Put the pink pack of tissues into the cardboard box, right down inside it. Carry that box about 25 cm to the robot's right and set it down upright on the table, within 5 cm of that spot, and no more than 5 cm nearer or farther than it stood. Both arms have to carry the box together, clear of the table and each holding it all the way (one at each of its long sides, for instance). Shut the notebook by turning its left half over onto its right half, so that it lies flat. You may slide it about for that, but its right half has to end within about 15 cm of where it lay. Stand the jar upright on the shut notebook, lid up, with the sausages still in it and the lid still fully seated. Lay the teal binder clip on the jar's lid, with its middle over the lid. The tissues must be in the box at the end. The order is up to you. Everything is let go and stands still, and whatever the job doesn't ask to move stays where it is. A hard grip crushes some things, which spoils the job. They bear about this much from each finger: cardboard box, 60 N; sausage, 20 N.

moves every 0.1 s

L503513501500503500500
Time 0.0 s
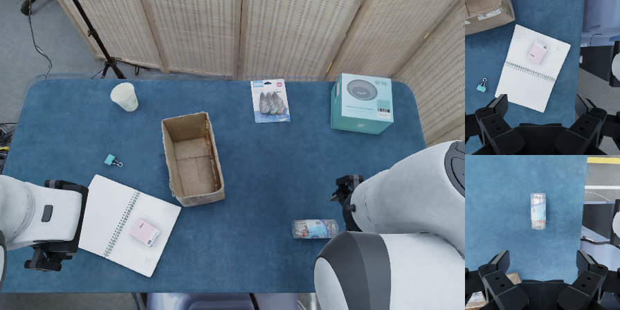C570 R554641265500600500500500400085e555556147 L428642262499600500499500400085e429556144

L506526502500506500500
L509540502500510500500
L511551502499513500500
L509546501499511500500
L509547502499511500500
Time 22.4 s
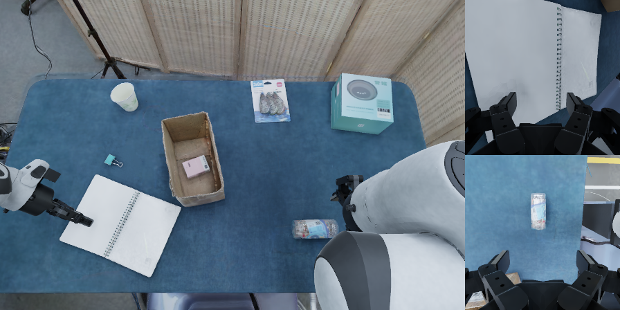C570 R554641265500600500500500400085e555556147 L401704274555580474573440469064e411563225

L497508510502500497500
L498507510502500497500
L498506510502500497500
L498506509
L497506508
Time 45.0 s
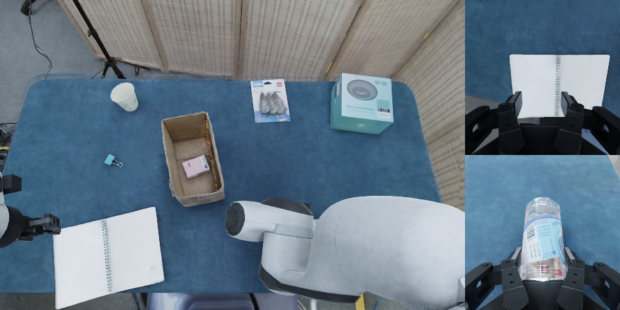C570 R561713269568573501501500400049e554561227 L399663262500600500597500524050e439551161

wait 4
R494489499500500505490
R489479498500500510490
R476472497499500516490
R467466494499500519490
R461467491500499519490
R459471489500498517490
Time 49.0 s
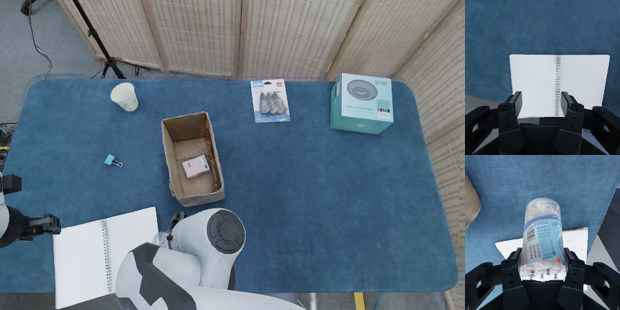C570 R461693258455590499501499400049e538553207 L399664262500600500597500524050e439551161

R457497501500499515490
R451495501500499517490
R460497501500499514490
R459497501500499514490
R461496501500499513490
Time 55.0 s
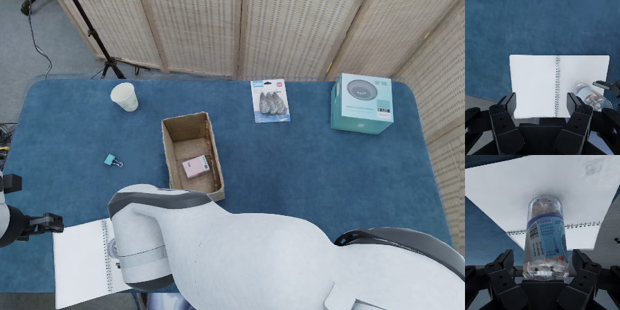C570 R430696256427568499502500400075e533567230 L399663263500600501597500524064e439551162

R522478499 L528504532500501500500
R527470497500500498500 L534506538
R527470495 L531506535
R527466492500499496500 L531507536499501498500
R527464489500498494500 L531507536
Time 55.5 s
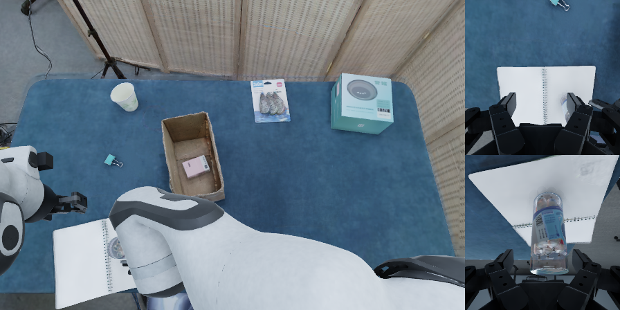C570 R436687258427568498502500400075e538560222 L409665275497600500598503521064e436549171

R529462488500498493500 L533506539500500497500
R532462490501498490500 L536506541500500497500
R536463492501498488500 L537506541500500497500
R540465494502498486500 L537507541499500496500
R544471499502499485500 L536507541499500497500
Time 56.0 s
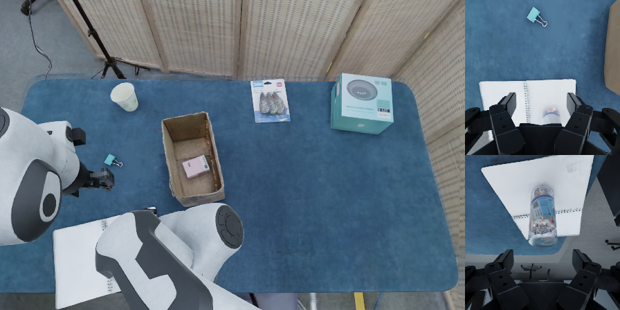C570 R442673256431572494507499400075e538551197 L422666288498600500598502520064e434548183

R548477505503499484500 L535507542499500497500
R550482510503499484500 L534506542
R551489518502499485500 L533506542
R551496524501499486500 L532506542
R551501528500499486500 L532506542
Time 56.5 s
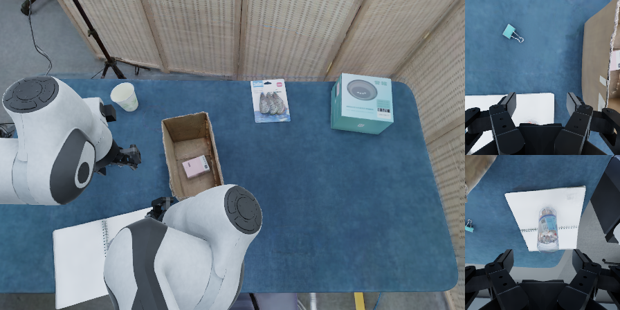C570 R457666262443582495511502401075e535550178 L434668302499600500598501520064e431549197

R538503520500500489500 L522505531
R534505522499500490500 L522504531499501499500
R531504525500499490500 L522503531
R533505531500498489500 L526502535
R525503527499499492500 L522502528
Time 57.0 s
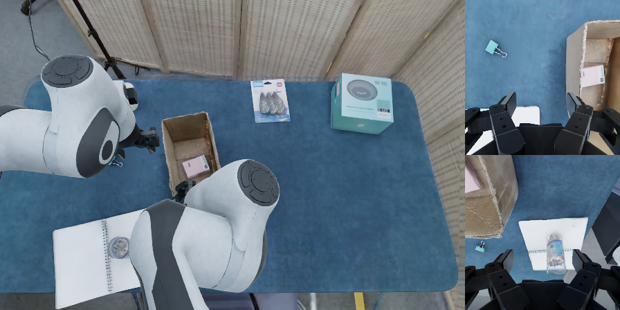C570 R471668271453588496514502401075e536550181 L444670314500600502598500519064e430552208

R523504530499499493500 L523502528
R521505530499499493500 L521502526498501500500
R520506531499499493500 L519500525
R517505529499500494500 L517499522
R513505526499500496500 L514499519
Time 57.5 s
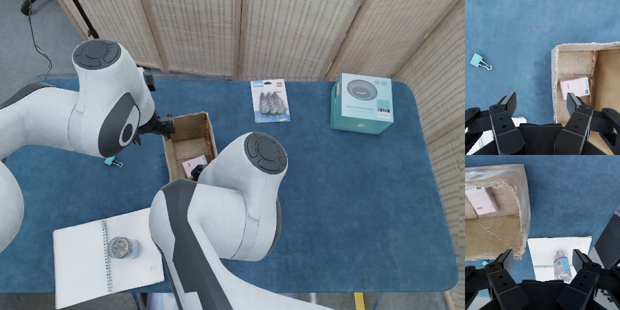C570 R480670279461592494516501401075e538550189 L452672323500600502598499518064e429556217

R509504523500500496500 L511498516
R507504520500500497500 L509498513
R505503519500501497500 L507497510
R504502518501501497500 L506496508
R504502517501501497500 L505496507
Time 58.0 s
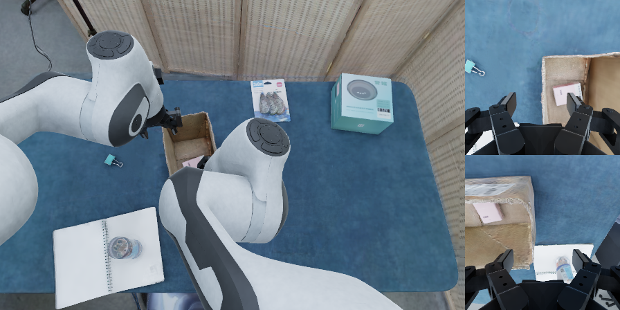C570 R484671284464593493518499402075e541550194 L455673327501600502598499518064e429559222

R504502517501501497500 L505496507
R504502517501501497500 L505496507
R503502515 L503495505
R501502513 L501495503
R499501511 L499495501
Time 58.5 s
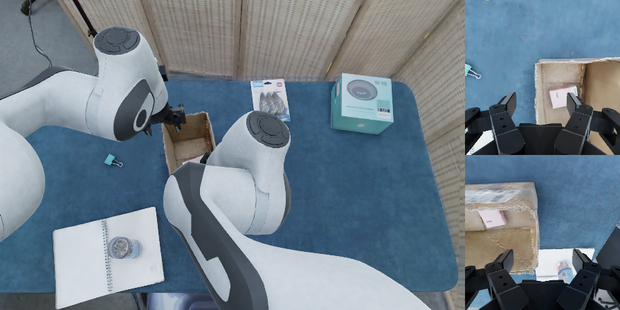C570 R485671286466594492519498402075e543550197 L457673330501600502598499518064e430560224

R498501510 L498494500
R498500509 L498494499
R498500509 L498495500
R498500508 L499496500
R498501506 L500498499
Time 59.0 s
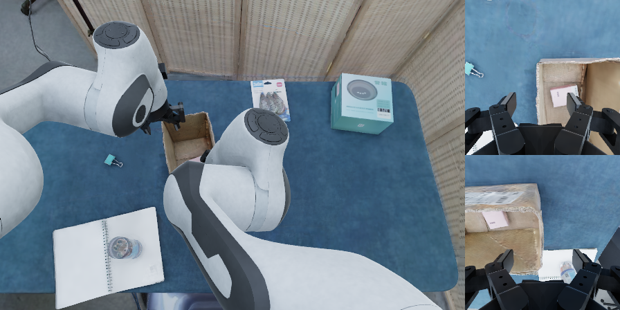C570 R485671288467594493518499402075e544550199 L457672330500600500598500518064e430560224

R498501503
hold
hold
hold
hold
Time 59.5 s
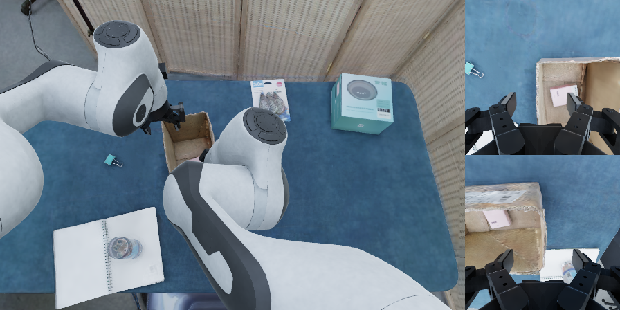C570 R485671288466594493517499401075e544550200 L457671330500600500598500518064e430560224

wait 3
R502507499 L499508499
R502514499 L499515498
R502521498 L499522498
R502526497500499500500 L499525499
R501526496 L499524501
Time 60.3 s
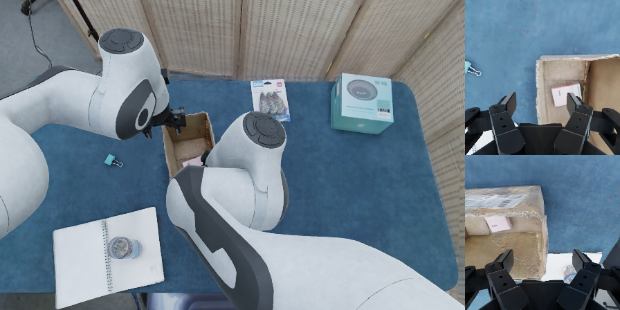C570 R485675289467594495518500402075e546551203 L457676328500600498599501517064e429561226

R500523496 L499520502
R500519496 L499516502503498500500
R500517496 L499513502503498500500
R500516496 L499512502503498500500
R500515496 L499512502503499500500
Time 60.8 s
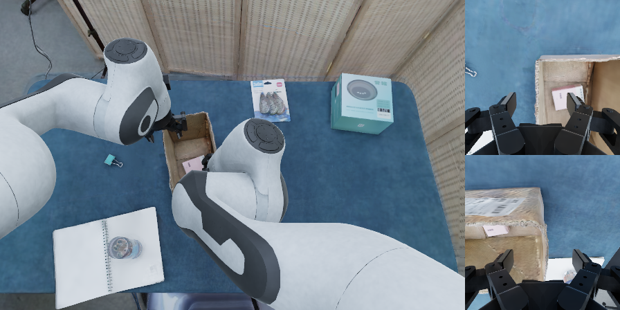C570 R485680289466594494518500402075e549552208 L457681328500600497598501518064e429563228

R501515496499499500500 L499512503503499500500
R500512496 L499510503
R501510496 L499507503
R501508497 L500505503
R501506497 L500503503
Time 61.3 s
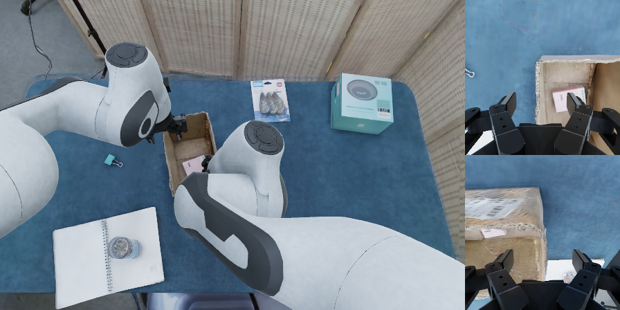C570 R485682288466594493519500402075e550553211 L457683328500600498598500519064e429563229

R501506497 L500503503
R501505497 L500503502
R501505497
R501504498
R501502499
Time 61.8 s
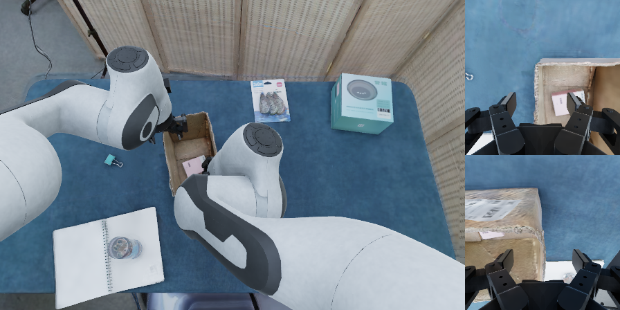C570 R485684288466594493519499402075e550553211 L457684329500600500598500519064e429563229

hold
hold
hold
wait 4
R500499500500500500460 L500498499500500500460
R500499500500500500460 L500498499500500500460
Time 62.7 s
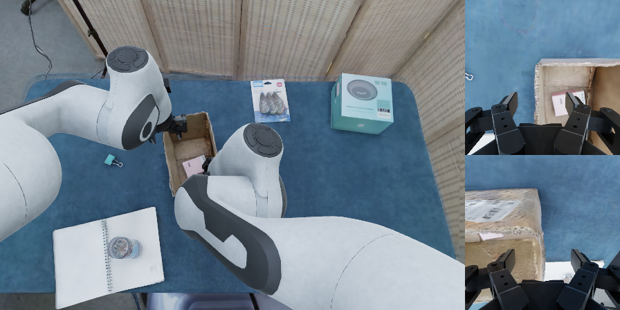C570 R485684288467594493519499402067e550553211 L457684329500600500598500519057e429563229

R500499500500500500460 L500499499500500500460
R500499500500500500460 L500499499500500500460
R500499500500500500460 L500499499500500500460
R500499500500500500460 L500500499500500500466
R500499500500500500464 L500500499500500500475
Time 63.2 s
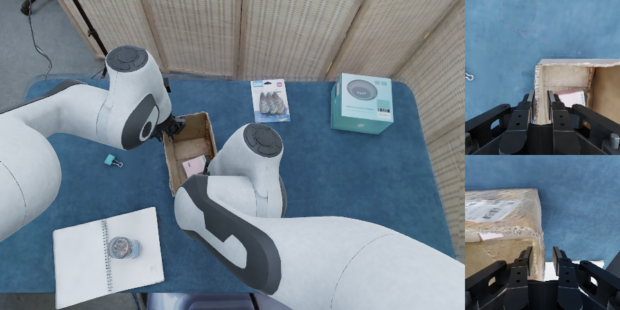C570 R485684288467594493519499402022e550553211 L457684329500600500598500519012e429563229

R500499500500500500473 L500500499499500500484
R500499500500500500482 L500500499499500500493
R500500498500500500491 L499502500499500500495
R501500498500500500492 L498502500499500500495
R501500499500500500492 L498502500499500500495
R501500499500500500492 L498502500
L498502500
L498502500
L498502500
L498502500
L498502500
L498502500
L498502500
L499502500
L499502500
L499502500
L499502500
L499502500
L499502500
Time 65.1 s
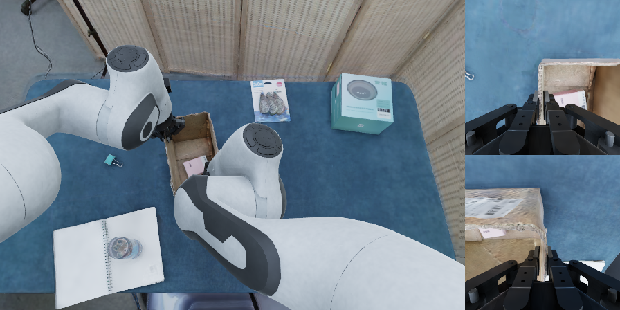C570 R485684288466594494519500402008e550553211 L457684328500600500598500519005e430563228

R501501499 L499502500
R501501499 L499502500
R501501499 L499502500
R501501499 L499502500
R501494499 L500495500
R500488500 L500488500
R502481500 L502481500
R504476501 L504475501
R512472503 L510470503
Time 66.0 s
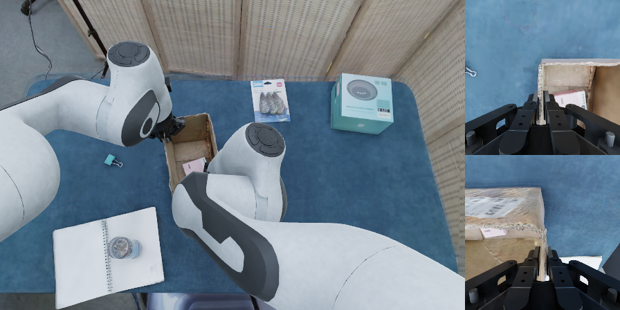C570 R485681287465593493518499402008e548552208 L457682327499600497598502518005e430563228

R517470505 L516467505503499498495
R526473506 L525469505503499498495
R534476506 L532472505503499499495
R543482506 L541478505503498499495
R551487505 L548483504503498499495
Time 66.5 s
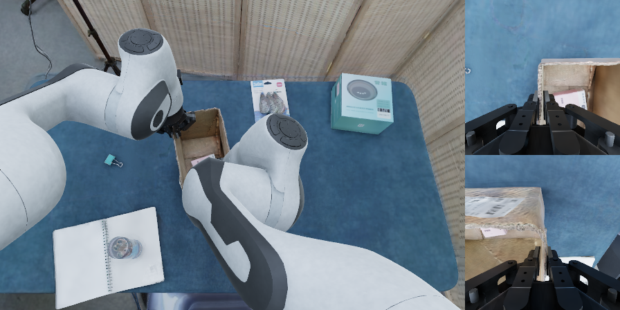C570 R494674287465593493519499402008e544550199 L466675328500600498599501517005e432562227

R540491505 L538487504503498499495
R542493504 L540490504502498499495
R543494505 L542491505
R536494505 L534491505
R541494506 L540491506502498500495
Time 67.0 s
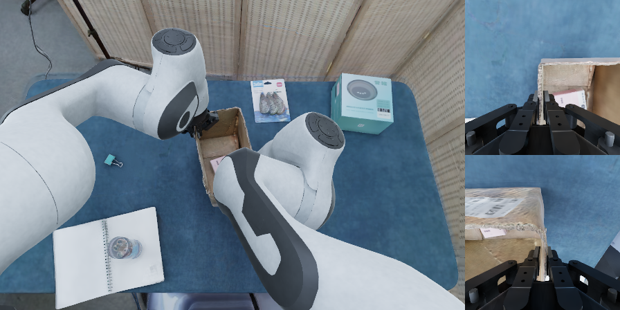C570 R508674287466594493519499402008e544549194 L480675328501600498599500517005e436564229

R544494506 L543491506502498501495
R536494506 L535490506502498501495
R541494506 L539490506503498501495
R544494506 L543490506503498501495
R537493506 L535490506503498501495
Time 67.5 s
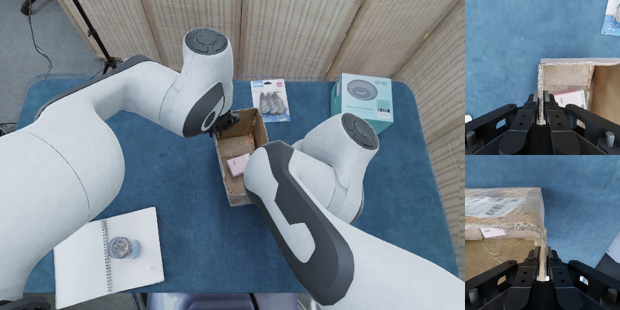C570 R521674287465594493518500402008e544549193 L493675328501600498599500517005e440567232

R542493506 L540491506502498501495
R545493507 L544491506502498501495
R539493507 L537491506502498501495
R542495507 L540493506503498500495
R545496507 L542494506503498500495
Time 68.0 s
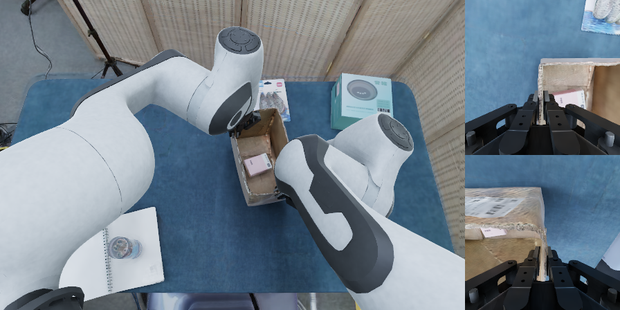C570 R533674288465593494518500402008e546549193 L506675328501600498599500517005e445570235

R544499507 L542497506503497500495
R543502507 L540500506503497501495
R532502508 L529499506502498501495
R525507509 L522504507502498501495
R520509510 L516506508503497501495
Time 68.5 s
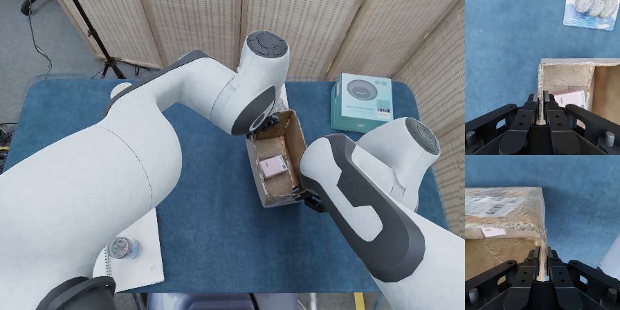C570 R544676287465594493518500402008e549549195 L517677328501600497599500516005e450575238

R516508511 L512504508503497501495
R514510512 L509505509504497501495
R512510512 L507505510504497501495
R511510512 L507505510505497501495
R511508512502498498492 L507503510505497500495
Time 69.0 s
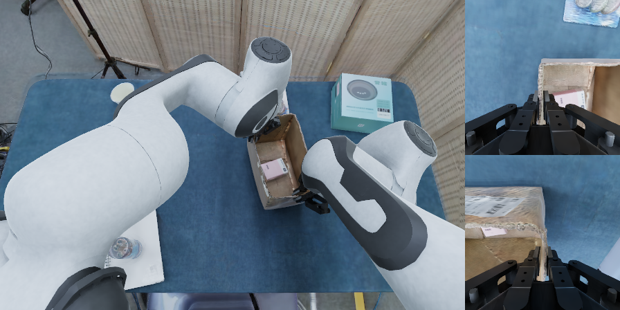C570 R545680286464593492518499402008e551549198 L518681327500600495599501517005e451577239

R511508512502499498492 L507502510505497500495
R512509513502499497492 L507502510505497500495
R512510513502499497492 L507503510506497500495
R512509513502499497492 L507503510506497499495
R511509513502499497492 L507503510506498499495
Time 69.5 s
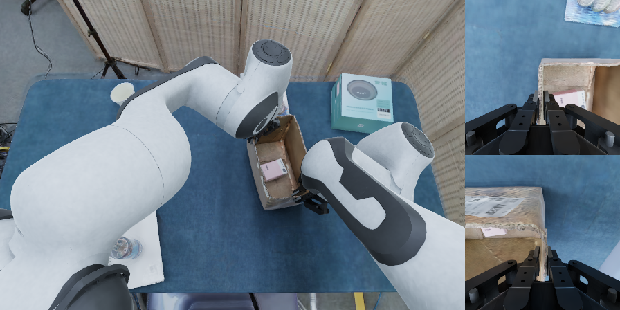C570 R545681286464593492518499402008e552550199 L518683328499600495599501517005e452578240

R511508512502499497492 L507503510505498499495
R511508512502499498492 L507502510505498499495
R510508512502499498492 L506502510505498499495
R510507512502499498492 L507502510505498499495
R509507511 L506502509505498499495
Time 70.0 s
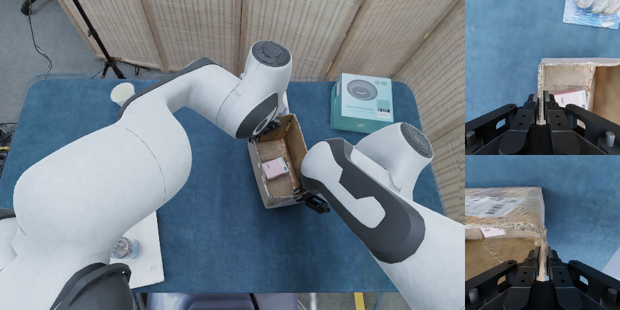C570 R546682288466594493519500402008e553550200 L519683328500600497598500517005e452578240

R507504509 L505500507504498500495
R504501506 L502499505503499500495
R501499504 L501498504
R499497503 L500498504
R499497502 L500498503
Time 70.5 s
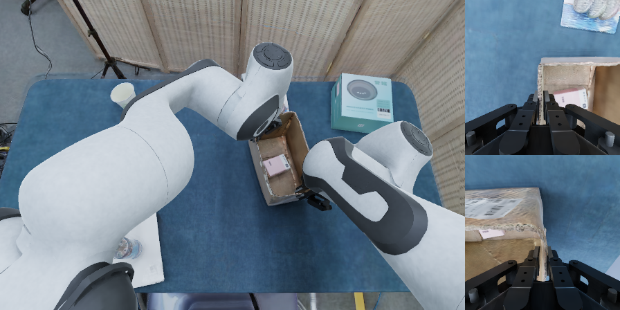C570 R548684289466594493519500402008e555550202 L519684329501600499598500519005e452579240

R499496501 L500497502
R499496501 L500497502
R499496501 L500497502
R499496500 L500498501
R499497499 L500498501
R499497499
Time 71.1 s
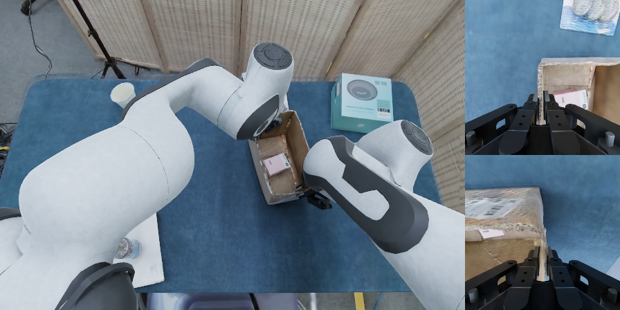C570 R548684290466594494519500402008e556550202 L519684330500600500598500519005e452579240

R498497498
R498497498
R499498498
R499498498
R499498498
R499498498
R499498498
R499498498499500500540 L500499499500499500540
R499498498500500500540 L500499499500499500540
R499499498500499500540 L501499498500500500540
R497502498500498500540 L506498495499501499540
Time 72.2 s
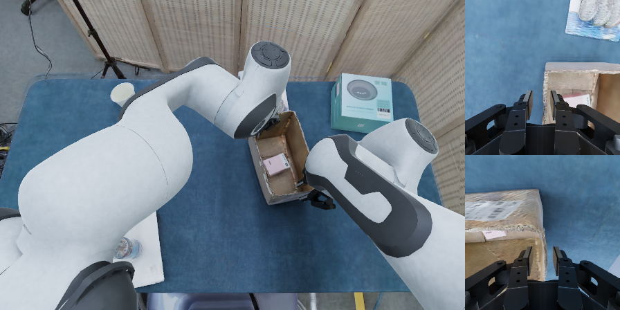C570 R549682290467594495517500401031e555550201 L517684332499600501598501520028e452579240

R495505498500497501533 L509497493499502499536
R495506498500497501524 L509497494499501499527
R495506498500498501516 L507497495499501499519
R496506499500498501508 L503498497499500499511
R497505501 L500498499
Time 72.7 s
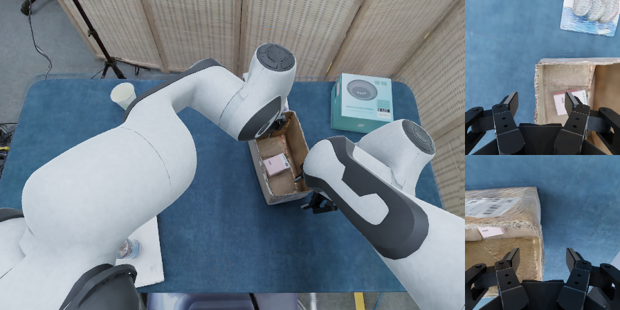C570 R548682289467594493518499402060e554550201 L520684330499600500598501519060e453579240

R499503502 L499498499
R500502503
R501501504
R501500504
R501499504
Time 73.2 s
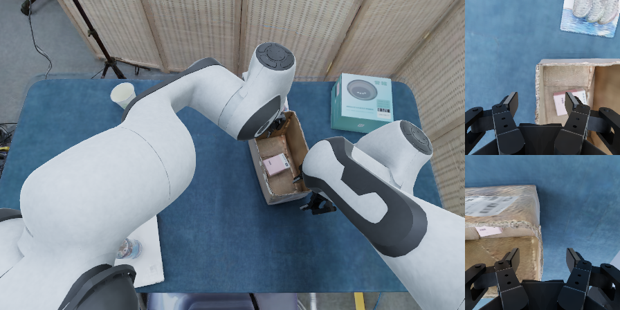C570 R547683289466594493519499402060e555550202 L519683330500600501598500519060e453578240

R501499504
R501499503 L500500498
R502486503 L498487498
R503474502 L496474498
R508459500 L487461499500498500500
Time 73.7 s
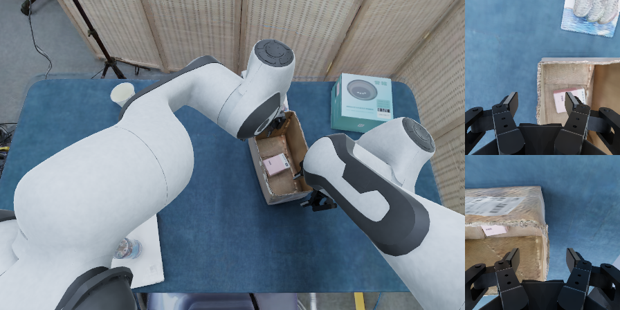C570 R548681291466594494519501402060e554550201 L519680330500600500598500521060e452577239

R514447496 L479453499500496500500
R520442493 L467458499500493500500
R523442492 L458468497500491500500
R519454490 L461481495500492501500
R519462489 L458495493500491501500
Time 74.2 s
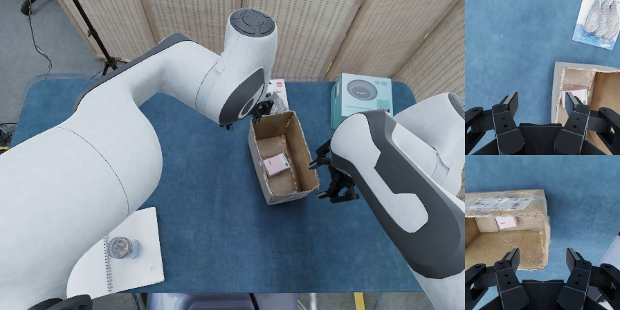C570 R554664293466594496518502402060e550549193 L508666331501600500596499529060e447569233

R519468488 L456504492500490501500
R519472488497499499500 L456508492500489501500
R516479489497499499500 L454513494501489500500
R511486489497498498500 L454516496502489500500
R506492488497498498500 L454518496503489500500
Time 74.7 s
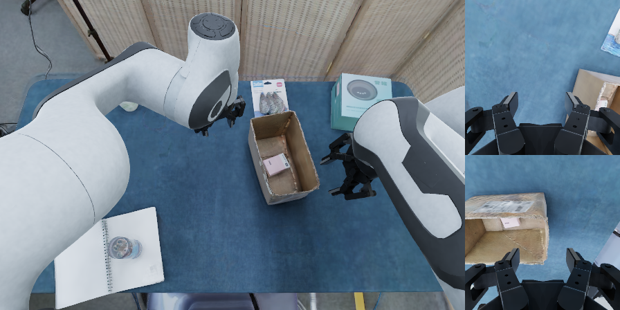C570 R558657293465594497518503402060e548548190 L492669329500600497591501541060e442565229

R504494488497498498500 L467514497503491500500
R504495487497498498500 L467514497503491499500
R504495488497499498500 L466514497503491499500
R504495490497499498500 L460517498503490499500
R503496493 L468513499503492500500
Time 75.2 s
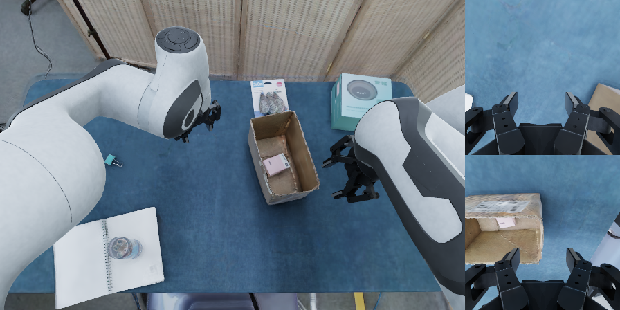C570 R559656291466594494520501402060e548548189 L478675328500600497586502551060e439563227

R502497496 L466514499503491500500
L465515499503491500500
L461517498503490500500
L469513499503492499500
L467514499503492499500
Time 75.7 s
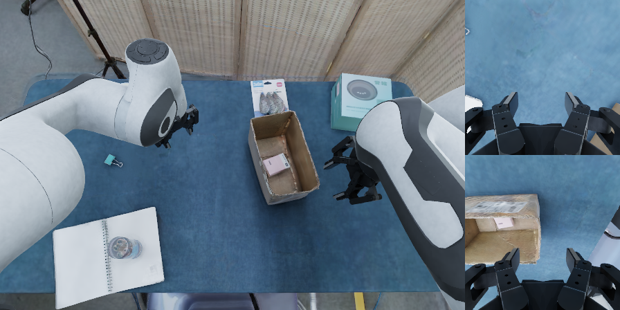C570 R559655290467594493520500402060e547548189 L465680327500600497580502561060e436562227

L465514499503491499500
L460516499503490500500
L468513500503492500500
L467514500503492500500
L466515500503491500500
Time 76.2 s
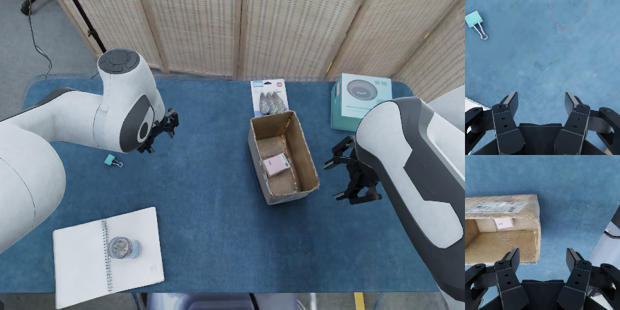C570 R559655290467594493519500402060e547548189 L452686326500600497573502569060e433562227

L461517500503490500500
L469514501503492500500
L467515501503492500500
L465517502503491500500
L461520502503490500500
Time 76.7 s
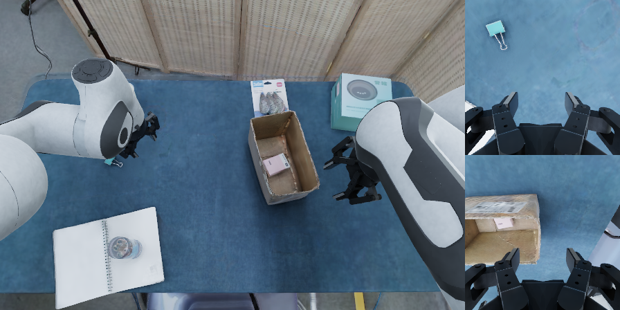C570 R559656290467594493519499402060e547548189 L439690324500600498565502576060e430562227

L469517503503492500500
L467519503502492500500
L466520504502491500500
L460523504502490500500
L468520505503492500500
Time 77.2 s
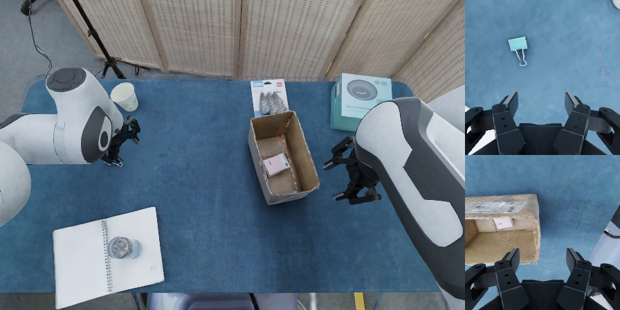C570 R559656290467594493519499402060e547548189 L425695323501600498555502583060e427563229

L467521505503492501500
L470520505503493501500
L471519505503493501500
L474517506502494501500
L477515506502495500500
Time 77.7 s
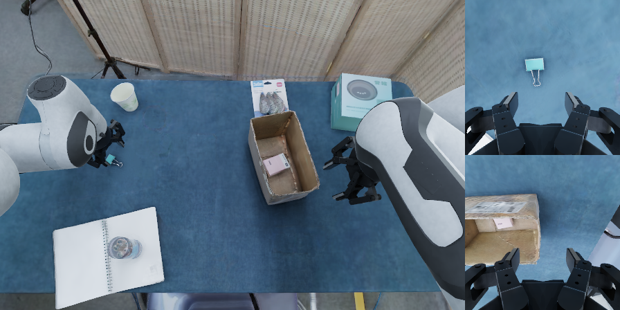C570 R559656290467594493519499402060e547548189 L415700322500600498548502588060e424565231

L481513507502496500500
L484512508503496501500
L486511509503497501500
L487511509503498501500
L488511509503498501500
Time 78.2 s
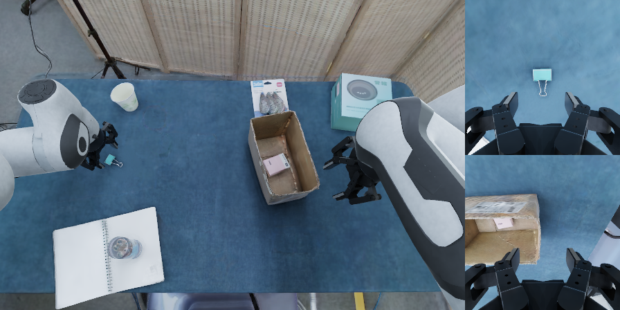C570 R559656290467594493519499402060e547548189 L410702321501600498543502590060e422566232

L487510509502498501500
L487510509502498501500
L490509509
L492508510
L495507511
